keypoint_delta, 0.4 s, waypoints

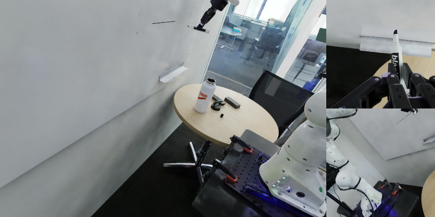R 225 161 1034, -36 92 17, 43 0 90, 16. Camera 685, 11 56 82, 98 -19 0

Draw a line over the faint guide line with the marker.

R564520500506499516493499486
